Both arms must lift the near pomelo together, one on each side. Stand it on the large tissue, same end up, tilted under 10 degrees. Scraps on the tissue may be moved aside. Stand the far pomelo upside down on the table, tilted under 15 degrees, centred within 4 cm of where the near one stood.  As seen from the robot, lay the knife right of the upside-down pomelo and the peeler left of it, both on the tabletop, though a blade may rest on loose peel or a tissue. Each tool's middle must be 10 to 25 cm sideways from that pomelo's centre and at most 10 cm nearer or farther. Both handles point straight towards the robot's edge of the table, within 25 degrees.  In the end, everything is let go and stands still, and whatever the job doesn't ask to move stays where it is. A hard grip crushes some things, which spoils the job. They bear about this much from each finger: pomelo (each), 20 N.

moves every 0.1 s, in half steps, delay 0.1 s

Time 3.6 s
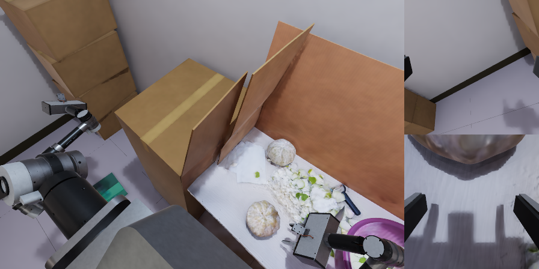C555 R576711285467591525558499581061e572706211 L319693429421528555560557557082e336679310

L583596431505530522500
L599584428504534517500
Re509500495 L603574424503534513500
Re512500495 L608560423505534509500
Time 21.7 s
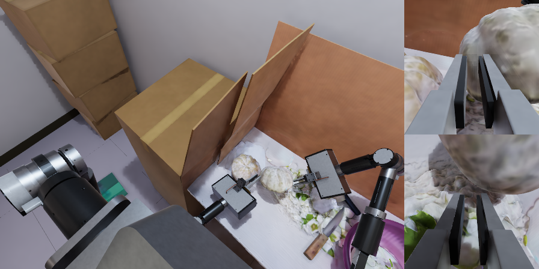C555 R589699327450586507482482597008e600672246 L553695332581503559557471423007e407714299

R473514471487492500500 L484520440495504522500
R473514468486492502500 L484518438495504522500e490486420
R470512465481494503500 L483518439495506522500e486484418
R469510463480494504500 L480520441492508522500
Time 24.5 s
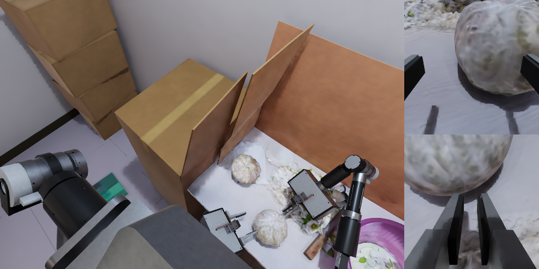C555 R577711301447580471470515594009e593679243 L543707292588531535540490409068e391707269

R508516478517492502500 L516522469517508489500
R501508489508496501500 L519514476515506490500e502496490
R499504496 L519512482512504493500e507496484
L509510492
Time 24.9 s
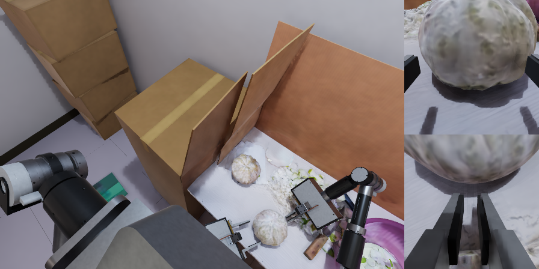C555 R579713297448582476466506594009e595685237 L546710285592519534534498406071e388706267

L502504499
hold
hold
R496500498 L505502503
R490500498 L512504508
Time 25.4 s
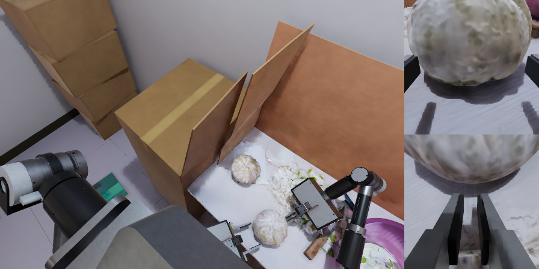C555 R579713297448582476466506594009e595685236 L547711285593518533534499406071e389705266

R487500497 L515502508
R486498496 L512500505e511492475
R486496496 L511498504e508488470
R485496494 L507500505
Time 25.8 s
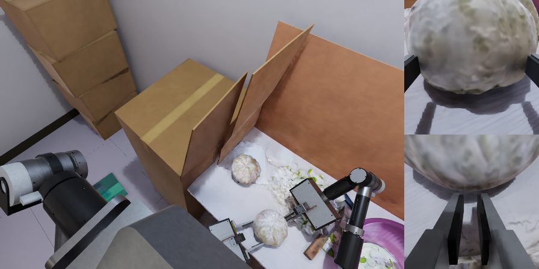C555 R578713297448583477467505594009e594686236 L549712286593518533534499406071e391705265

R489496496 L505500503500500500495
R489498496 L508498504502500499495
R492498496 L507500502502500499495
R492498496 L507500502500500500508e505496488
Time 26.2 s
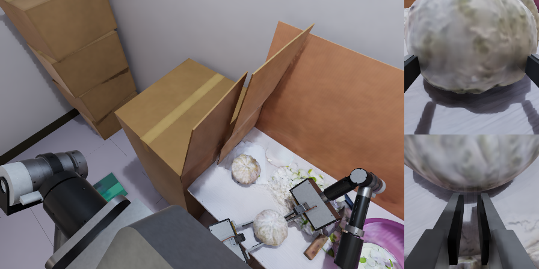C555 R578713297449583478467505594009e593686236 L549712286593518533534499406071e391704263

R490500498 L507500502e506494485
R490500498 L507500502
R492498496 L507500502
R490498498 L505500503
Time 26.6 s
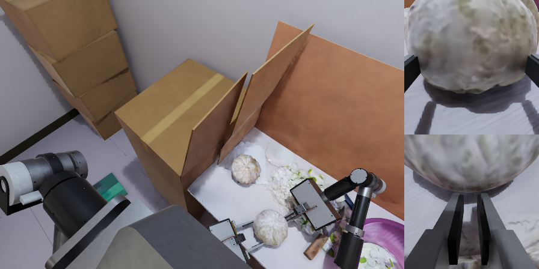C555 R578713297449583478467505594009e593686236 L549712286593518533534500406071e391704262

R490500498 L505498503
R490500498 L507498502
R490498498 L507500502
R490498498 L507500502
R490500498 L507500502
R490500498 L507500502
R492500496 L507500502
R492494496 L505488503
R493490498 L504480502
R493488498 L504478502503500500500
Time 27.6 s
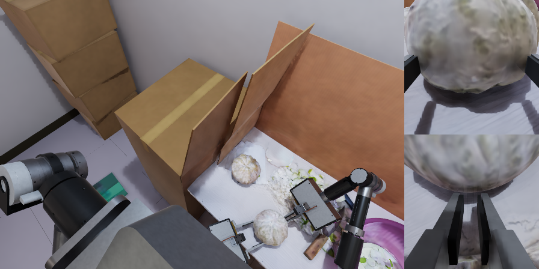C555 R578713297449583478467505594009e593686236 L549712286592519533534499406071e391703261

R492486496 L504474502506500501500
R492490496 L503480503518504506500
R492494496 L503488503529506510500
R492492494 L502490506532506510500
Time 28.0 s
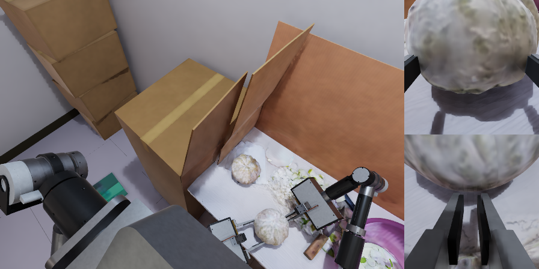C555 R578711297449583478467505594009e594685237 L549709286592519534532510406071e391702258

R491492495 L502488506533506511500
R489492496 L502486506534506513500
R489492496 L504486505533506511500
R489494496 L501486504533506511500
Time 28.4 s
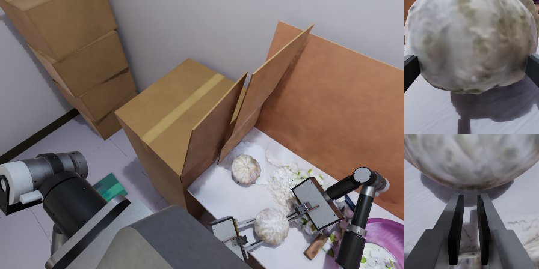C555 R578709297448583478468505595009e594685237 L549707287592519534526535410071e391702259

R487494497 L501488504536508512500
R486492499 L501486504535508510500
R486492499 L499486506533506511500
R484494500 L499488506533506511500
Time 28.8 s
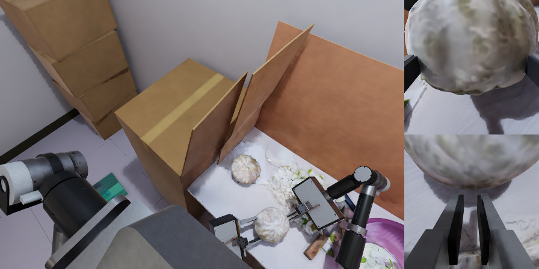C555 R578709297449583478468505595009e594685237 L548705288592519534517559421071e391703261

R484494500 L499488506533508511500
R483494501 L499488506534508513500
R483496501 L498488504533506511500e502500499
R483496501 L500488503533506511500e501498494
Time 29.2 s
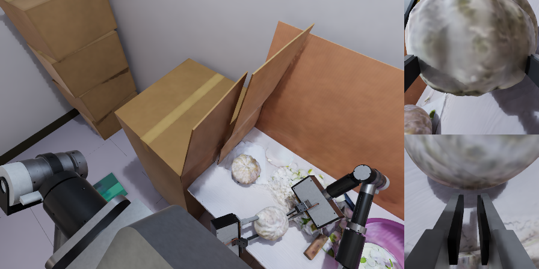C555 R577708298448583478468505595009e593684238 L548703289592519534506578438071e391705264

R481494503 L499490506533506511500
R483496504 L501490504533508511500
R483498504 L501492504534508513500
R483498504 L499494506534506513500e502498496
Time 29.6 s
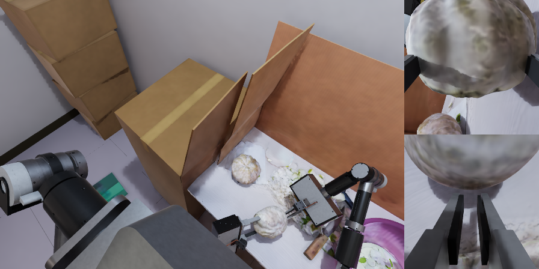C555 R576708299448583478468505595009e593684239 L547702290592520534496591459071e391705265

R481496505 L498494504533506511500e499496490
R478496505 L498494504532506513500
R480496507 L500494503532508513500
R481496505 L500496503533508511500
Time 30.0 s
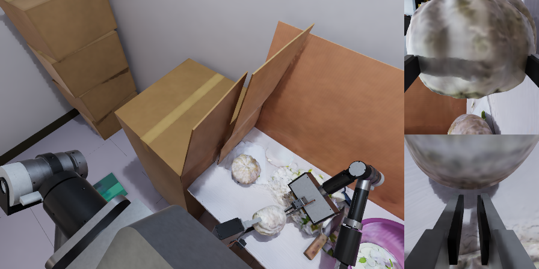C555 R575708301448583478467505594009e592683240 L547701291592520534485597484071e391705265

R480496507 L500496503533508511500e498496494
R480496507 L497498503534508513500e497492484
R478496505 L497500503532506513500
R478496505 L498500504532506513500
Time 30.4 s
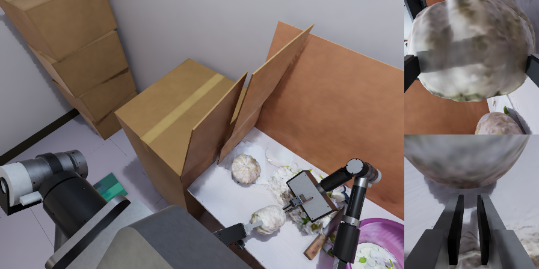C555 R574708303448583478467505594009e592682242 L546700291592520533475596510071e390706267

R481494505 L498498504532508513500
R481494505 L498500504533508514500e498498494
R480496504 L498502504534508513500e496494483
R481496503 L498506504532508513500
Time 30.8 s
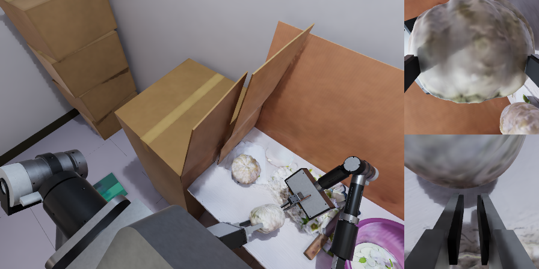C555 R573708305449583478467505594009e591681243 L546701292592522533467588534071e390707269

R481496503 L498506504532508513500
R481494503 L498504504532508513500e497500500
R482494500 L498504504533508514500e495496488
R482494500 L497506505533508514500
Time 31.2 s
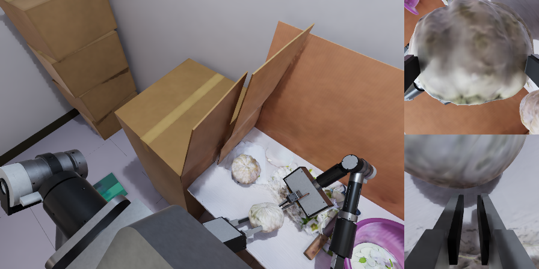C555 R572709307449583478467505594009e591680244 L545702292592523533462573556071e390707270

R482494500 L497506505533508511500
R483494498 L497506505533508511500e496498498
R483494496 L497506505533508514500e496494485
R483494496 L496506508533508514500
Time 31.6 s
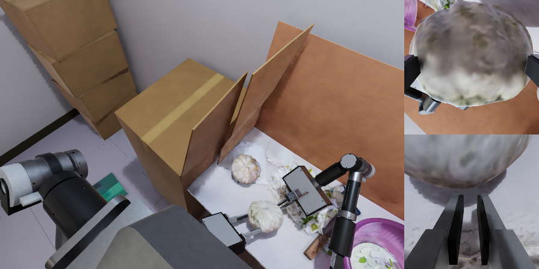C555 R572709307449583478467505594009e590680245 L544703293592524533460553575071e389707271

R485494494 L498504507533508511500
R486496493 L499504506533508511500e497498497
R486496493 L498504507533508514500e497494487
R485496492 L496504508532508513500
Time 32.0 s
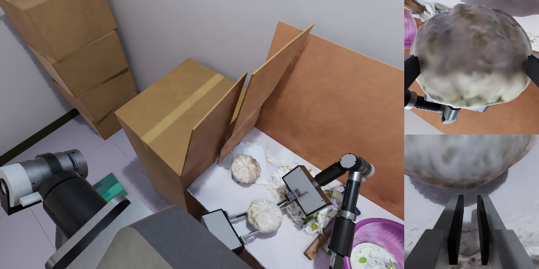C555 R572708308449583478467505594009e590680245 L544705294591525533461529588071e388707272

R487496490 L499502506533510511500
R489498491 L499504506530508511500e498496491
R489500491 L501502504525506508500e497490474
R488502492 L499508506512502505500
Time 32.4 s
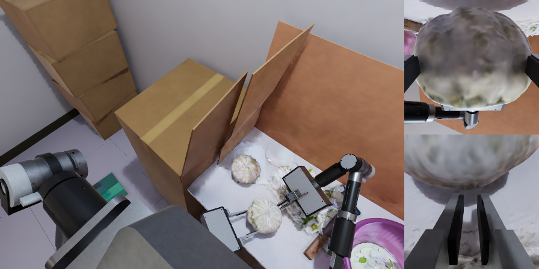C555 R572709307449583478468505594009e590680244 L543706294591525532466505594071e388707273

R488502495 L501512504
R488504495 L501510502e496488467
R488504495 L501510504e495484460
R488502495 L499510506
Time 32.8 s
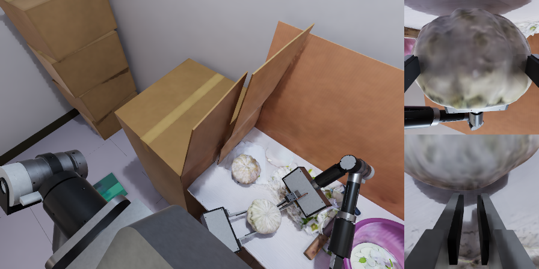C555 R572710307449583478468505595009e590681244 L543708294591525532466500594071e387706269

R489500493 L501508502
R492502496 L501506502
R495502497 L500504503e498490478
R495502497 L500502503e497488474
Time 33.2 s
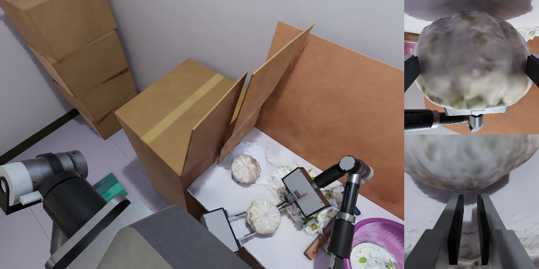C555 R572710307449583478468505595009e590681243 L543710294591526532466500594071e386705266

R497502497 L498504501
R499502498
R500502500 L500500503499500498514
R500500500 L500498503499500498510
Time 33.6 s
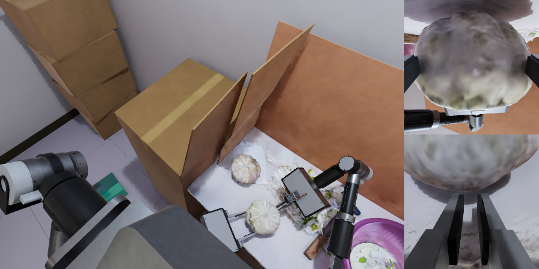C555 R571711307448582478467505594009e590681243 L543711295591525533466501594075e386703263

R500498500 L500496503e501494486
R503500500 Le502492483
R504500502
R504500502
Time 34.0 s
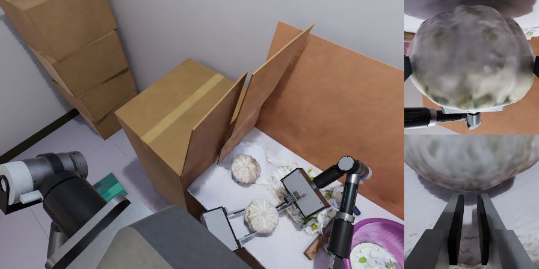C555 R571711306447582477467505594009e590681243 L543710296591525533466501594082e386703262

R504500502
hold
L499502498
L496502498
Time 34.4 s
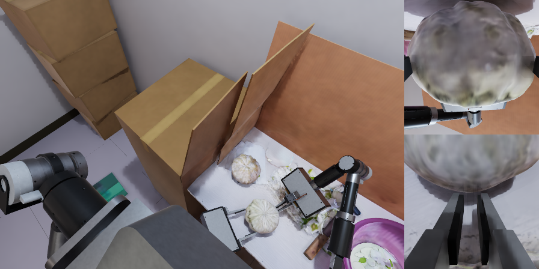C555 R571711306447582476466506594009e590681244 L543710296591524533466501594082e386703261

L496500498
hold
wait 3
R504488502499506498500 L488500495
R511476504497514497500 L474498491
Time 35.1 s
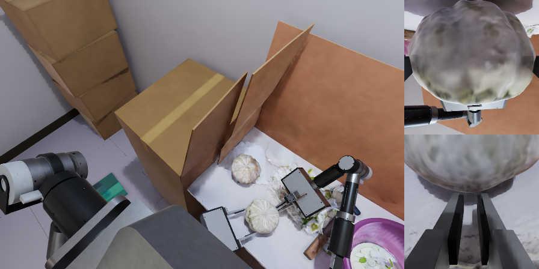C555 R571711306447582476467506594009e590681243 L542709295591524533466501594082e385702261

R511470504495536494539 L448500481502498499500
R510470502489556491539 L427500475
R507476496486576486514 L417510473500496497500
R508478494483590483500 L417512473502492493500
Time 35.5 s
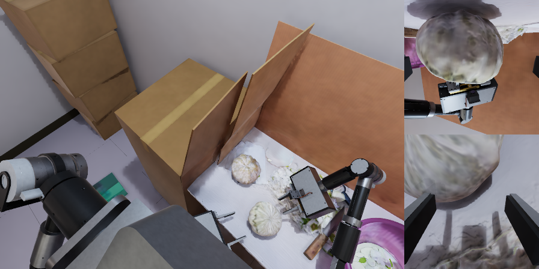C555 R574704307447584489500513599048e588683242 L530708292591522535464501593082e374697258

R507484486482598481500 L440512478503494497500
R504488483482602479500 L462506482
R506492476482602476500 L482504491
R508494472482600476500 L495502497
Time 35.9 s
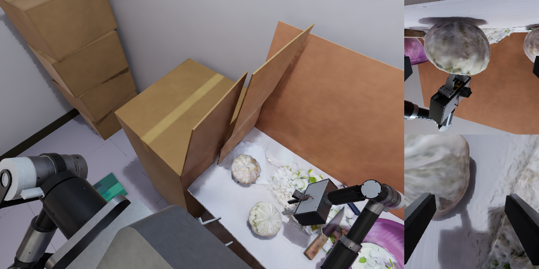C555 R577701304462592512570520568048e578691236 L519711288590520538461501592082e363693262

R515494464484600474500
R521494456485598473500 Le500490482
R528496446486596470500e485518479 Le499488477
R533500436486596468500e500516479
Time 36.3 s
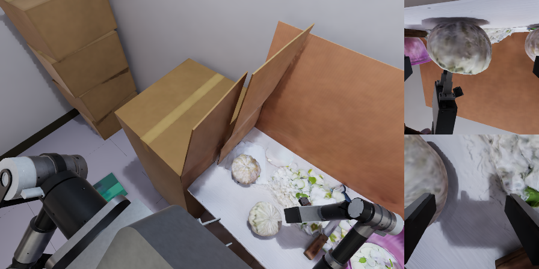C555 R581700296494598517600507497048e568696232 L519711287590520538461501592082e362692262

R544510422492590465500
R548516411496586467500
R540526420504564473500
R529532434508540478500 Le500490482
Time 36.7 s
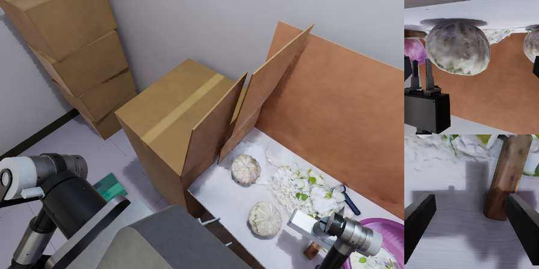C555 R590702279525597506576484436048e567701224 L519711288590520538461501592082e362692260

R516530450507522486500 Le502488480
R510524468506512492500e502522446
R506512485503506495500e508510470
R501504494
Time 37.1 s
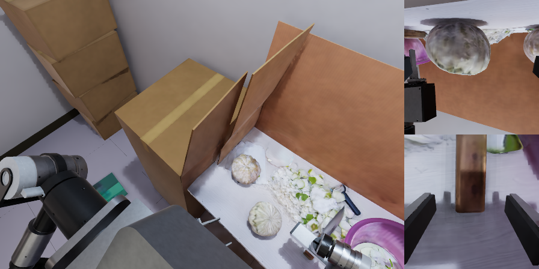C555 R594707270535594505562481424048e566707213 L519711288590520538461501592082e362691259

hold
hold
hold
hold
